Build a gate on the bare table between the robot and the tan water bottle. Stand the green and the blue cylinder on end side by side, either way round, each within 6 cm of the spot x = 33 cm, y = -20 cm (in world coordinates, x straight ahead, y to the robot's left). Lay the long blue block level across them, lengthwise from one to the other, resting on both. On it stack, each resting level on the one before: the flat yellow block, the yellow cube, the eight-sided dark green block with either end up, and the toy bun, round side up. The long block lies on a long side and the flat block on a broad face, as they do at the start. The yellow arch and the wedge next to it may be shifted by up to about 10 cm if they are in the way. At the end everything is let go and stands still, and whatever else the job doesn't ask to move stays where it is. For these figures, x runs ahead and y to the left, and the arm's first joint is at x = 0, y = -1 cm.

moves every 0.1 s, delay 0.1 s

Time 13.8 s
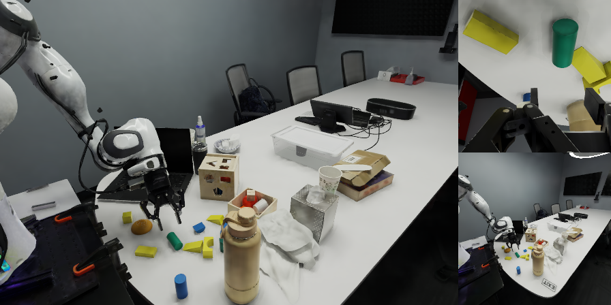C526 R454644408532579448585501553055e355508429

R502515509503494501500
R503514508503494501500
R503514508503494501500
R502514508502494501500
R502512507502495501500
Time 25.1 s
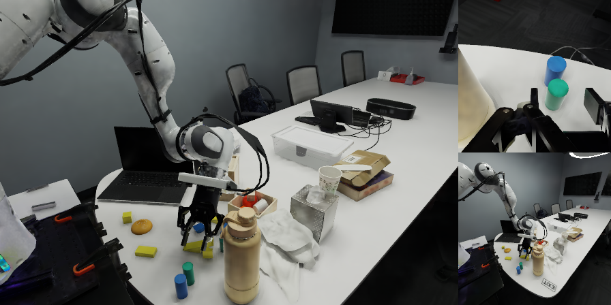C526 R476635385478569431404500530054e422495410

R503491534520498495500
R507498537522498495500
R507502534520499496500
R511503536521499496500
R516504538522499495500
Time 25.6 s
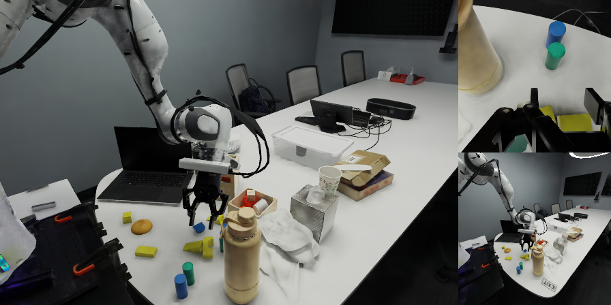C526 R480633398485583447403499525054e420485405

R514504533520499495500
R517507533521499495500
R520510534522499495500
R518510530520500496500
R521515527520499496500
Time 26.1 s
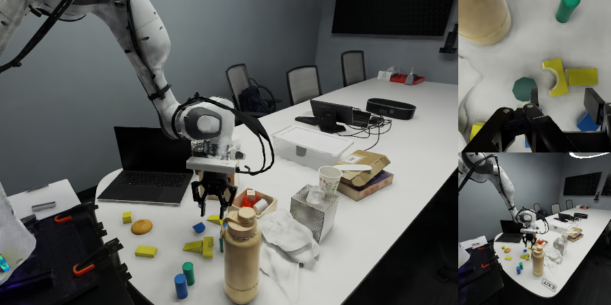C526 R488635411492594467403499522054e423484400

R522518526519499496500
R523520524518499495500
R518518517513500496500
R515522512511500496500
R512524510510500496500
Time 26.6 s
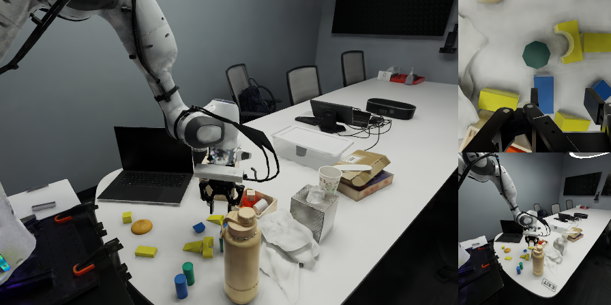C526 R493639418495599484402499520054e429485396

R511525509510500497500
R510524506509500497500
R510522505508500497500
R510520505507500497500
R509518505507500497500
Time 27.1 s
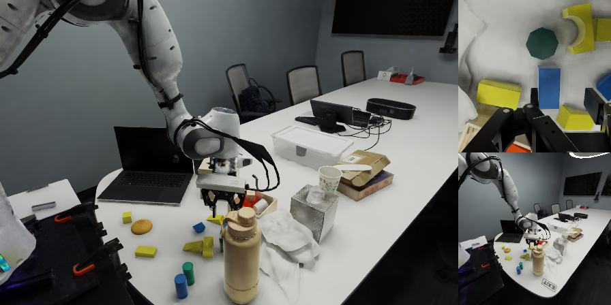C526 R495644420497600493402498519054e433488393

R509518505507501497500
R509517504506501497500
R508514502505501497500
R507512502504501497500
R506510502503501498500
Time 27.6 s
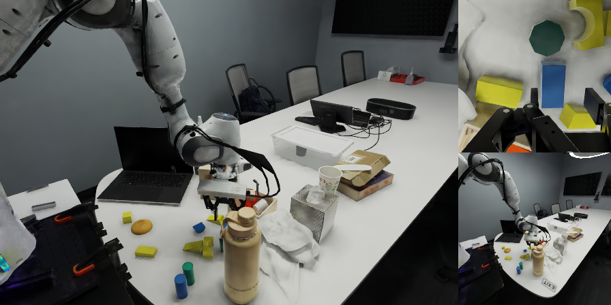C526 R496647421498600498402499518054e435490392

R506509502502501498500
R506508501502501498500
R506508501502501498500
R504508500
R503506500
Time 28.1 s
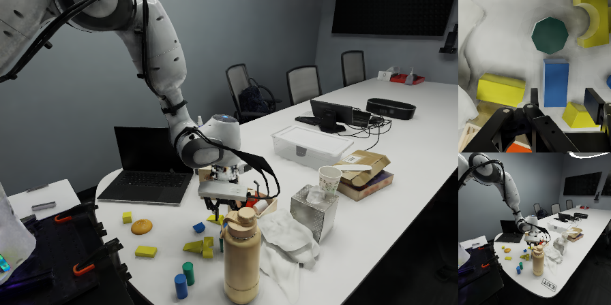C526 R497649421499600499402499519054e436491392

R502503500
hold
hold
R500498500
hold
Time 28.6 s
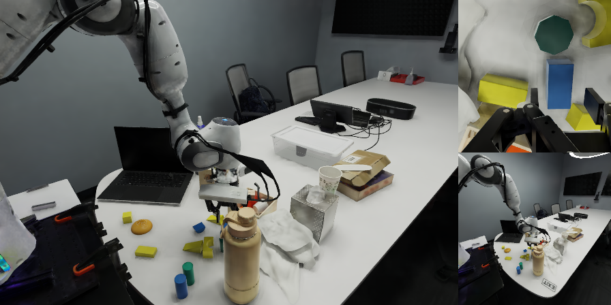C526 R498650421500600500402500519054e437493392

R499499499
R499499499
R499499499
R499499499
R499499499
R499499499
R498507500500500500491
R498513500500500500491
R498518500500500500494
R499520501
R501520501
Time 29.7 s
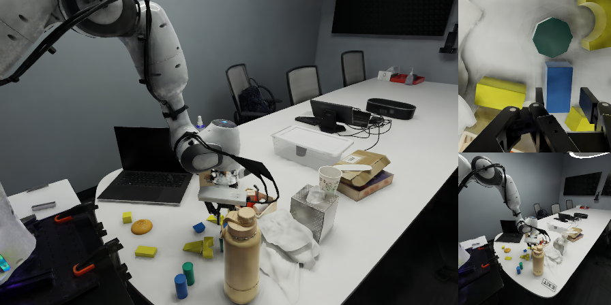C526 R496652421500600500402500519045e437494392

R502518502
R503516503
R503515503
R504515503
R504513503
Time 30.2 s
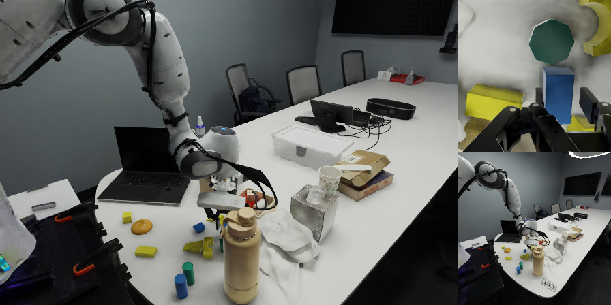C526 R496657420500600499402500519045e439498393

R504510503
R503507503
R503505503
R503504503
R502504502
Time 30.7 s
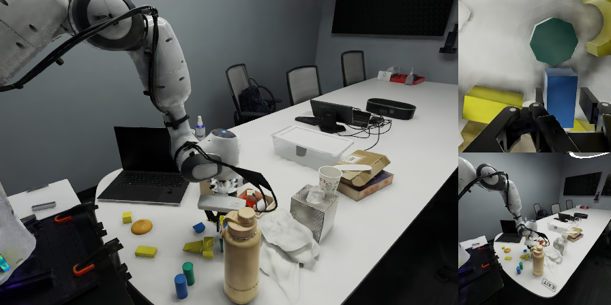C526 R496659421500600500402500519045e440499393

R502503501
R501502500
hold
hold
hold
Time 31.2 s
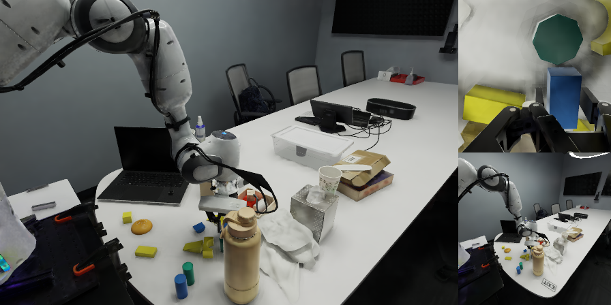C526 R497660421500600500402500519045e440500394

hold
R499499500500499500460
R499499500500499500460
R499499500500499500460
R499500500500500500467
R499500499500500500469
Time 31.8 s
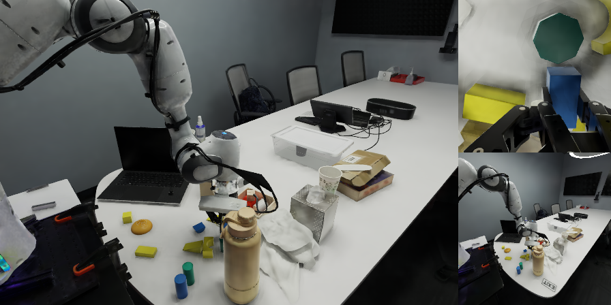C526 R497660421500600500402500518030e440499393

R499500499500500500469
R499500499500500500469
R499500499
R499500499
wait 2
R499477500
R499455500
R485438493500502500490
R467427485499503501490
R454436475498504502490
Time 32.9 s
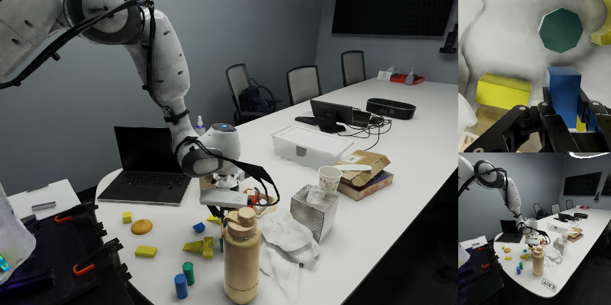C526 R498650422502600502402502519030e437493391

R447448469498505503490
R446460466498506502490
R458471472498505501490
R464476470498505500490
R467478467499505500490
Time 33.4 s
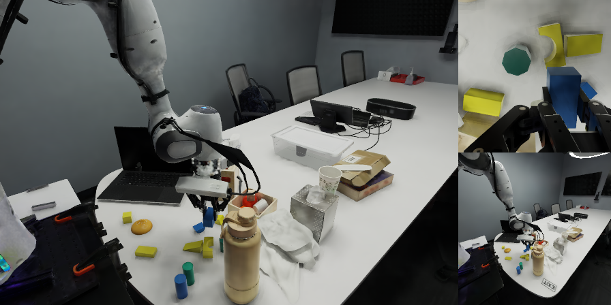C526 R483638412500600501402500521030e429478386

R467479463499506500490
R473481470499505500490
R477482466500505499490
R480483462500505499490
R480485456500504499490
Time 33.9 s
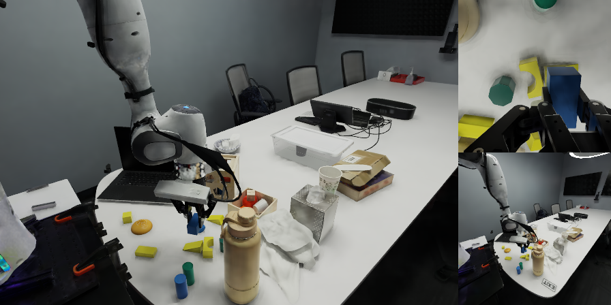C526 R474635400500600500404500527030e425472381

R484486464500503500490
R488490463501503500490
R492493462501503500490
R494496460501503500490
R495496466501503500490
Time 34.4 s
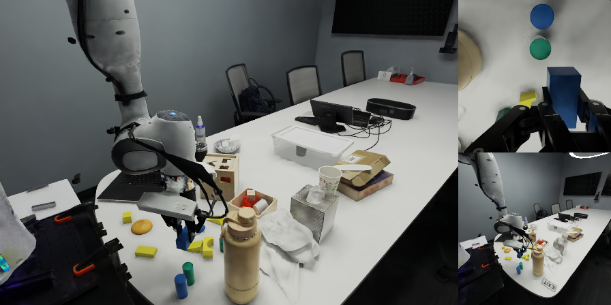C526 R470635384500600499405500530030e426469374

R498501474501503499490
R500504482
R501508487
R501510489500502500490
R502511491
